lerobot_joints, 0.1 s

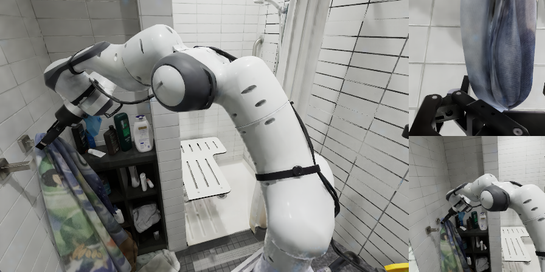R joints 25 33 0 -83 60 140 -87, 712 441 298, 24 73 -64, -95 31 0, 85. Camera -130 345 654, 71 -52 -47, -59 -81 0
{"j1.pos": 25.1, "j2.pos": 33.4, "j3.pos": 0.4, "j4.pos": -83.1, "j5.pos": 60.2, "j6.pos": 139.7, "j7.pos": -87.4, "grip.pos": 100}

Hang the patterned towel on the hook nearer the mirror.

{"j1.pos": 26.4, "j2.pos": 35.8, "j3.pos": 0.0, "j4.pos": -80.3, "j5.pos": 59.3, "j6.pos": 141.2, "j7.pos": -84.7, "grip.pos": 100}
